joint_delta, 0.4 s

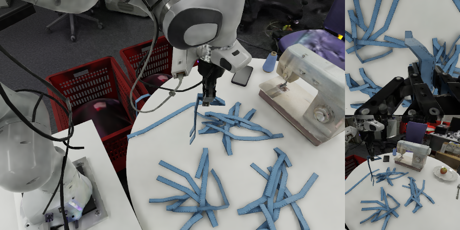R joints -7 -12 0 -133 -1 121 26, 472 -55 321, -1 0 -100, 53 85 -1, 20. Camera 144 -432 843, 31 55 -77, 87 -49 0

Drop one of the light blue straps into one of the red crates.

R538457544485520478572480
